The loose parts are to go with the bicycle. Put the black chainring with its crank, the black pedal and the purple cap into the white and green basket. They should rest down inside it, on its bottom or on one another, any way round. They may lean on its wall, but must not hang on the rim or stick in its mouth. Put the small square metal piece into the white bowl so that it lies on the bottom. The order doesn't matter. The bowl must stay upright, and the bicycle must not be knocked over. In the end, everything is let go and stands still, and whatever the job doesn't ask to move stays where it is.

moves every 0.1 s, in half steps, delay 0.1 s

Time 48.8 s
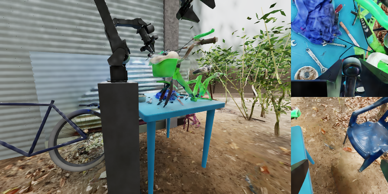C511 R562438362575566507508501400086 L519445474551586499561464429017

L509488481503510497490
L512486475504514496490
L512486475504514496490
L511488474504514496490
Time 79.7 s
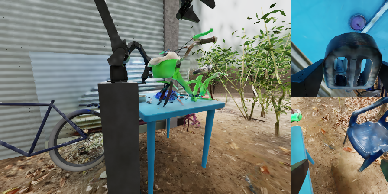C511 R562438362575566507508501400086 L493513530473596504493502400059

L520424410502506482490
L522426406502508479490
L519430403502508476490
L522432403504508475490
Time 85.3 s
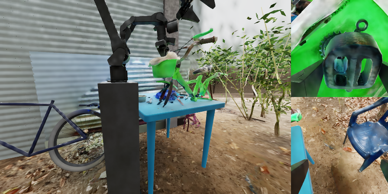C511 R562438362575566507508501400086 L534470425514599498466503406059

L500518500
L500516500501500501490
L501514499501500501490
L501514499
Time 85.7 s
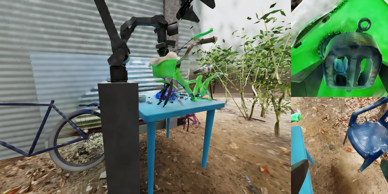C511 R562438362575566507508501400086 L534473426513599499466503406059

L500512500500500503490
L501510501
L503508500
L500508500
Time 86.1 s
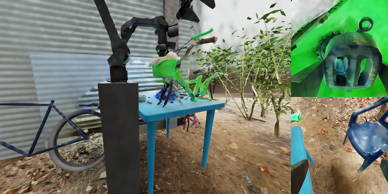C511 R562438362575566507508501400086 L534476426511599499467503406059

L500510500
L500510500501498501490
L500508500
L500508500
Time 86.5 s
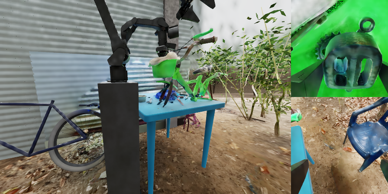C511 R562438362575566507508501400086 L534478425511599499467503406059

L500510500
L500508500501502501490
L501510501
L500508500
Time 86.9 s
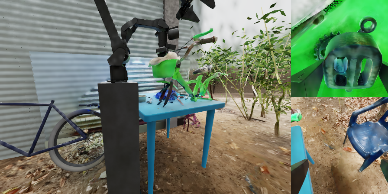C511 R562438362575566507508501400086 L534479425510599500467503406059

L500506500
hold
hold
hold
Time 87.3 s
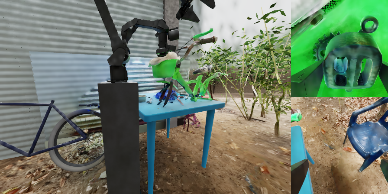C511 R562438362575566507508501400086 L534480425510600500467503406059

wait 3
L500500500499500501514
L500500500500500500514
L500500500500500500514
hold
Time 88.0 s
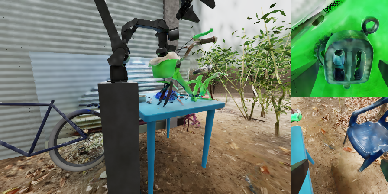C511 R562438362575566507508501400086 L534480425510600500467503406073

hold
hold
hold
hold
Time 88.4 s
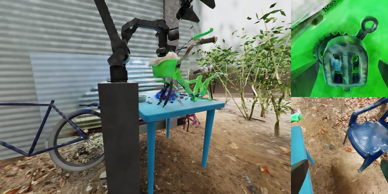C511 R562438362575566507508501400086 L534480425510600500467503406073

L499466501499502499500
L497432500497506497500
L493412501496514493500
L487412504495520491500
L476426509492528488500
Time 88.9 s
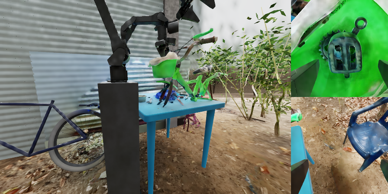C511 R562438362575566507508501400086 L533468425513599497461502408073

L463440513491532487500
L476470509495522491500
L491492503497508497500
hold
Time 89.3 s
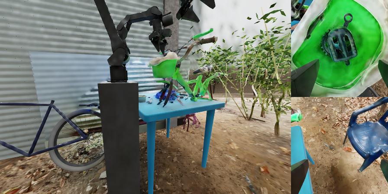C511 R562438362575566507508501400086 L529457427518598489446500416073

hold
hold
hold
L491496505500496500500
L480492511500494500500
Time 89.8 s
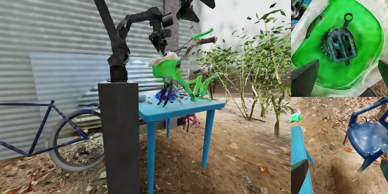C511 R562438362575566507508501400086 L528458427518598489446500416073

L477490513500494500500
L475490515500494500500
L475490515500492500500
L474490513500492500500
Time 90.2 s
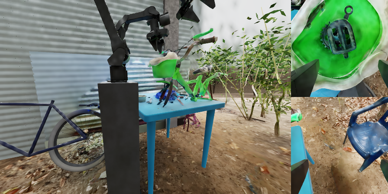C511 R562438362575566507508501400086 L524456429518598489450500413073

L481492512
L481498512499496501500
L480498516499494501500
L477498519500492500500
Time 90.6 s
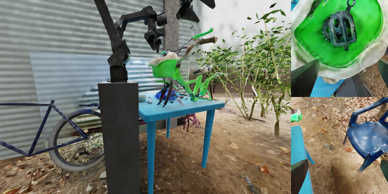C511 R562438362575566507508501400086 L520454432519598490454500411073

L477498519500490500500
L475500520501490501500
L477500519500492500500
L475498517499492501500
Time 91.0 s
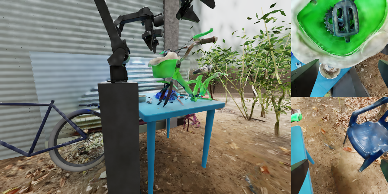C511 R562438362575566507508501400086 L514454436519598491460499408073

L477498516499492501500
L482504519501492501500
L487512521501492501500
L486516524501492504500
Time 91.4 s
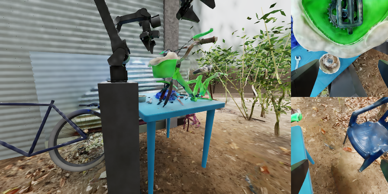C511 R562438362575566507508501400086 L511454439519598492464499407073

L488514525500490503500
L486514524500490503500
L486514524503492503500
L486514524503492503500
